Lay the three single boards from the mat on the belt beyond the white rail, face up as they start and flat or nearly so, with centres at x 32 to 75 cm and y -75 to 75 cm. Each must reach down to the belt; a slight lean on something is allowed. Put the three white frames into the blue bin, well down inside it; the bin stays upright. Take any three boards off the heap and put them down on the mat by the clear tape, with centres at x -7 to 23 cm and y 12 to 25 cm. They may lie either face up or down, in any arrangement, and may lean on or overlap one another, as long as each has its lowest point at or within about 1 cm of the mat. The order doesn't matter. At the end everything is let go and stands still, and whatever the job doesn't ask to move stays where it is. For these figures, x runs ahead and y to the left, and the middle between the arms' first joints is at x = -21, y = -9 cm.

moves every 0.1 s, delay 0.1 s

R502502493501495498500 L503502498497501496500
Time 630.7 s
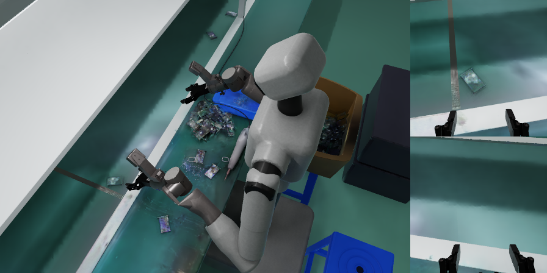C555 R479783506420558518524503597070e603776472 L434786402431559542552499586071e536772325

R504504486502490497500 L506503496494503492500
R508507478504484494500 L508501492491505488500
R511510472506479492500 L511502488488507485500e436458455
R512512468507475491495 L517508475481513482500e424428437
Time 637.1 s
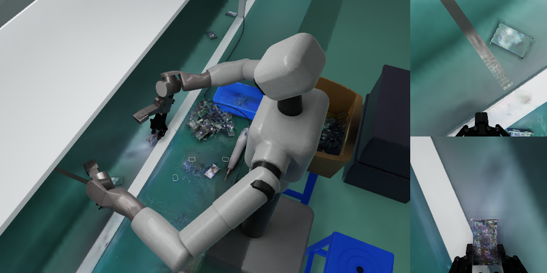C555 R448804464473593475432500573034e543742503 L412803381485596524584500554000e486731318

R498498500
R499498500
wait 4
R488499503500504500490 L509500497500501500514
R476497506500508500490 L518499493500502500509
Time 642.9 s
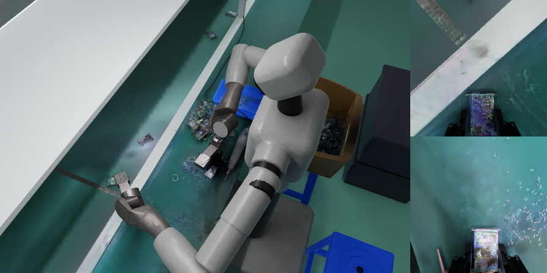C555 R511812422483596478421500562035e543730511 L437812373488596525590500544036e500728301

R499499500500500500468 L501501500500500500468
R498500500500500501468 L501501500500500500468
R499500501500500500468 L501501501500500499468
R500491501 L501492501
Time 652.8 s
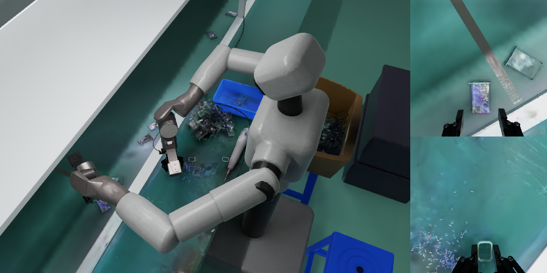C555 R472802416504598480402500483021e522711487 L401795385484596523580499560050e478718326

R516489531499517501490
R521485540499522501490
R527483547498526501490
R529482549497528501490e550515555
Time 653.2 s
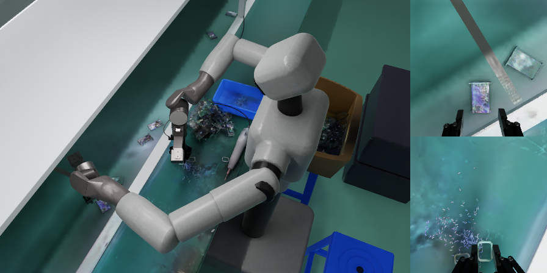C555 R480798429497598479401499510021e532712503 L401795385484596523580499560050e478718326

R531484550497528500490
R531484549497527500490
R531486550497524500490
R531488550497522500490
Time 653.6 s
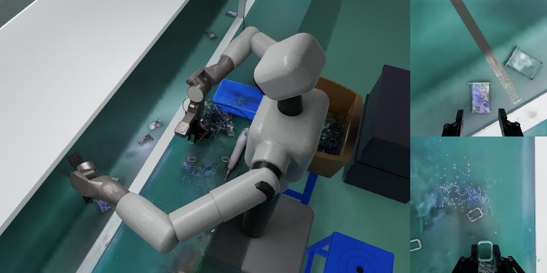C555 R491791451487597479413499549020e554717522 L401795385484596523580499560050e478718326

R530491553498518501490
R529492557500513502490
R529496556499509501490e566478513
R529498556499505501490e565478506
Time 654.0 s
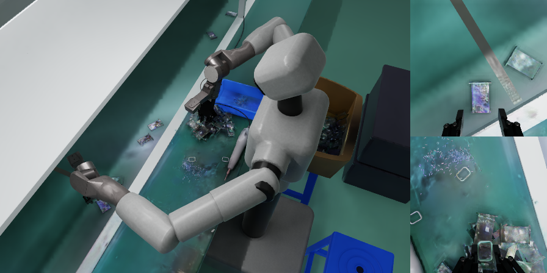C555 R504787472481596479426500567021e580713532 L401795385484596523580499560050e478718326

R528498558499503502490
R528498557499503502490
R528500557499503501490
R528500557499503501490
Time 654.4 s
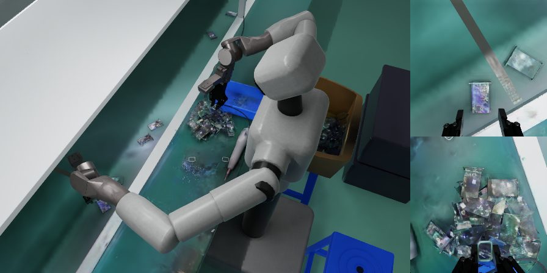C555 R516787494479595478427500569021e605708531 L401795385484596523580499560050e478718326

R528500558499503502490
R528501557498503502490
R526516548498503501490
R523530538
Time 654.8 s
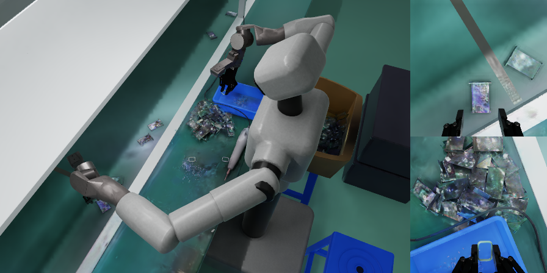C555 R527788516476594476428499570021e621707526 L401795385484596523580499560050e478718326

R519543519
R513548507
R509541498
R506532498
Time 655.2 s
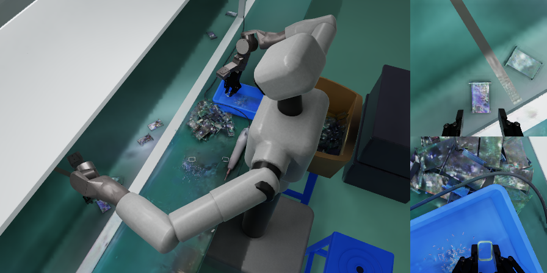C555 R532803524475594477430499571021e622707525 L401795385484596523580499560050e478718326

R502517498500500499515
R502507498500500499515
R500501499500500500512
hold
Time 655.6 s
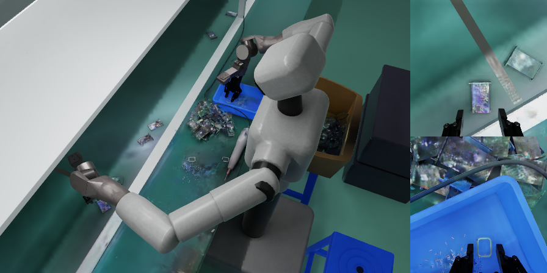C555 R533809524476594477430499571033e620707527 L401795385484596523580499560050e478718326

hold
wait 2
R499490498
R497478498
R491460499
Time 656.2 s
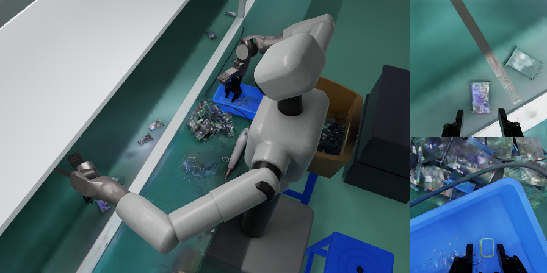C555 R534807522477594476430501571034e620707526 L401795385484596523580499560050e478718326

R488449498
R479454481
R472464465502499501500
R469480450502497500505
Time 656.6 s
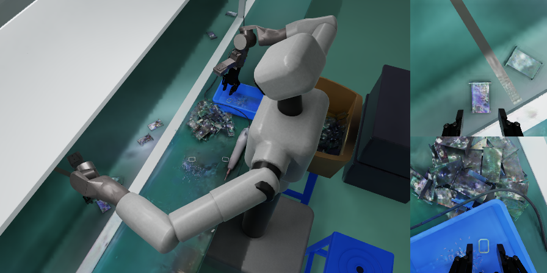C555 R529791517477595477431501572034e621707526 L401795385484596523580499560050e478718326

R468492445502497500505
R470498443501497499506
R471499442501497499500
R471499442502497499500
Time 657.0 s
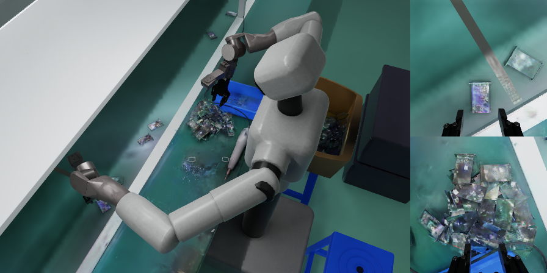C555 R516787496478595479430500571040e606708531 L401795385484596523580499560050e478718326

R471499442502497498500e437517504
R471503442502492498505e432521497
R472507439501488498500
R474512442503481498500
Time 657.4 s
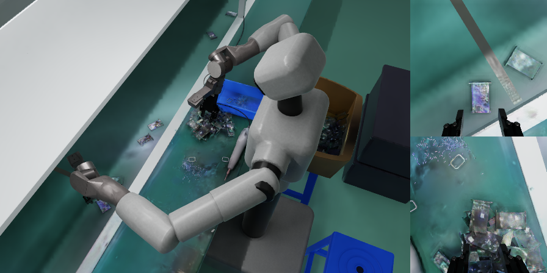C555 R504788473482596481425499566043e580712531 L401795385484596523580499560050e478718326

R473515444505475498500
R477518453506471498500
R479518460506469499500e437473465
R483518470506472499500e448475464
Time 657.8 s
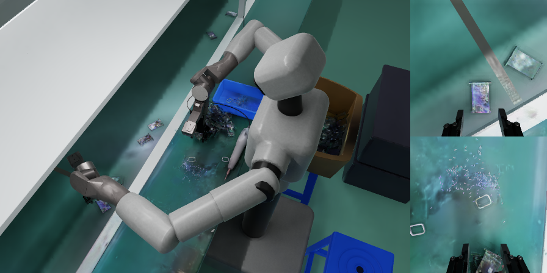C555 R495795451492598481406499534045e552711522 L401795385484596523580499560050e478718326

R484516476507474499500
R487512483505480499500
R490509486504485500500
R493504495502492500500
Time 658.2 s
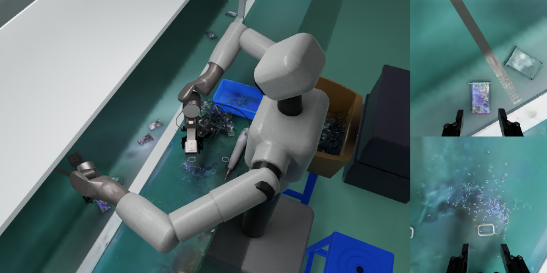C555 R490801440500599486400500500045e536705509 L401795385484596523580499560050e478718326

R497500499
R497499503
R498499502
R498499501
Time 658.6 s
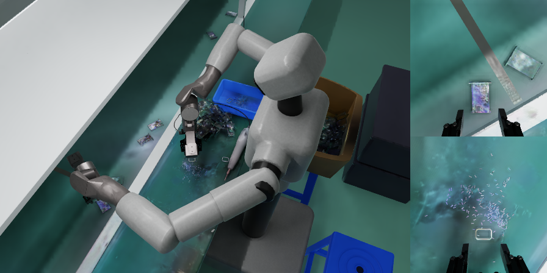C555 R489802439501599487400500496045e533704507 L401795385484596523580499560050e478718326

hold
hold
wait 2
R501508499
R501517498
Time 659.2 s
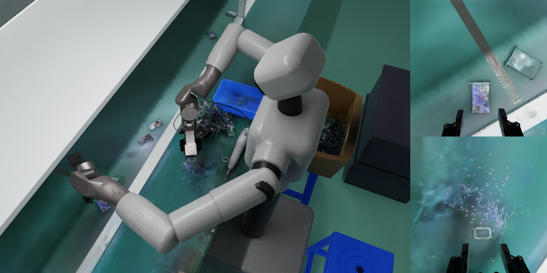C555 R488802440500599487400500496045e533704507 L401795385484596523580499560050e478718326

R503524497
R503525496
R503520497
R503515498
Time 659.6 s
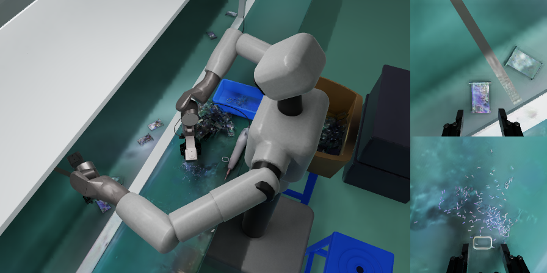C555 R488810439500599488400500496045e532708505 L401795385484596523580499560050e478718326

R502509498500500500492
R502506499500500500492
R501504499500500500460
R501503500500500500462
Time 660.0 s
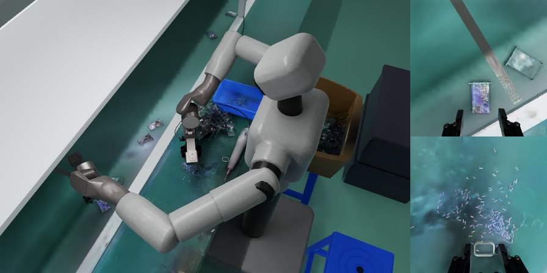C555 R489813439500599488400500496034e532710504 L401795385484596523580499560050e478718326

R501502499500500500473
R501502499500500500473
R501502499500500500473
R501497499
R501492499
R501483500
R500478500
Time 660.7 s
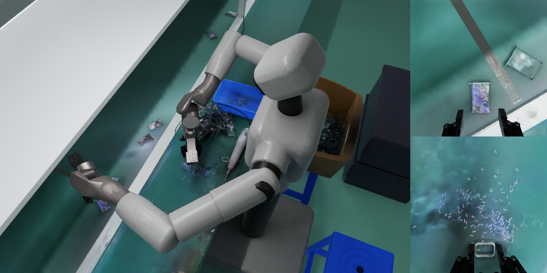C555 R489811438500599488400500495029e532709505 L401795385484596523580499560050e478718326

R499479500
R499481500
R499489501
R499496500
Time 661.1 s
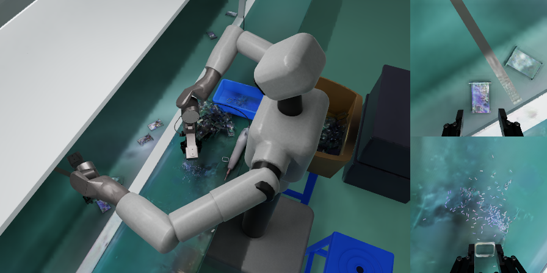C555 R489804438500599488400500495029e533705506 L401795385484596523580499560050e478718326

hold
hold
R503495506499507500490
R506491512498513500490
R509486521496520501490
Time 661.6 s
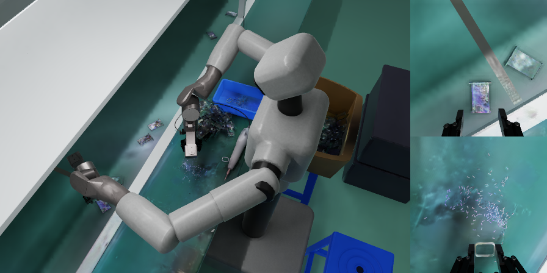C555 R489802440499599488400499502029e535705509 L401795385484596523580499560050e478718326

R512483527495525502490
R516480534494529502490
R520479538493531502490
R525481546493529502490
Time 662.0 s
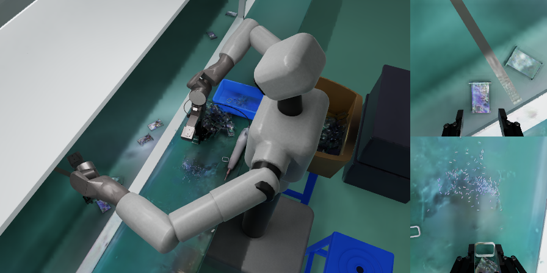C555 R494794452490598483408498539029e552709522 L401795385484596523580499560050e478718326

R529483551494527502490
R533488555496520501490
R535493555497513501490e578483512
R536496556498507502490e577482503
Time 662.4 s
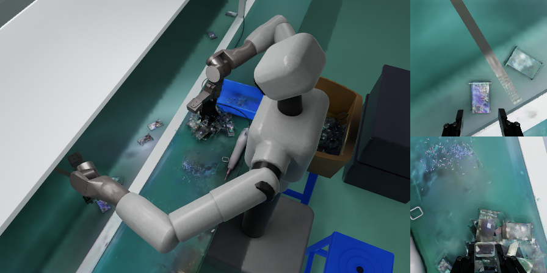C555 R506788473482596480425500567029e582712532 L401795385484596523580499560050e478718326

R536498558498503502490
R537500557498503501490
R536500557499504501490
R536500557499504502490
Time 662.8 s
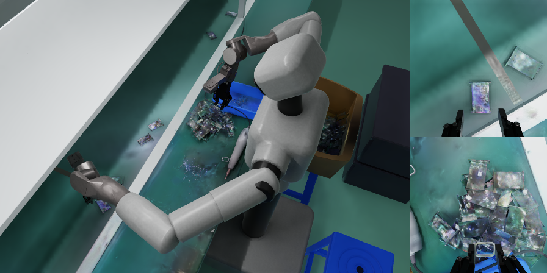C555 R521787495479595478427500569029e610707530 L401795385484596523580499560050e478718326

R537500557498503502490
R534513550498503501490
R530526544499503501490
R524541523
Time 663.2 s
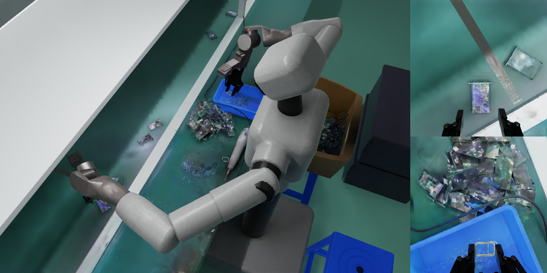C555 R534789516475594476429499570029e628707522 L401795385484596523580499560050e478718326

R517550509e493492505
R511544499e487494508
R510537498499500497490
R505519498500500498515
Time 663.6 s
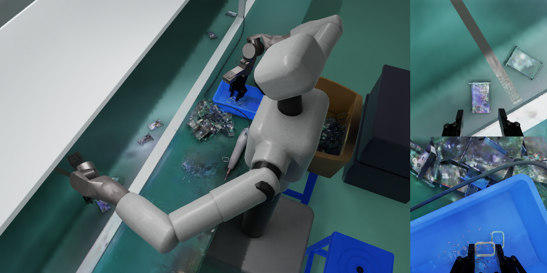C555 R539806520474594476430499571029e627706523 L401795385484596523580499560050e478718326

R503507498500500499515
R501501499500500500512
hold
R501501499
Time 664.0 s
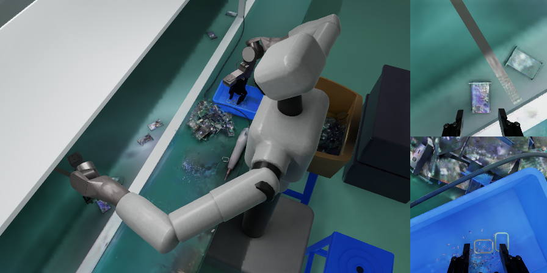C555 R539809520475594476430499571042e625706524 L401795385484596523580499560050e478718326

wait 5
R498489499
R497477498
R491459499
R488448498
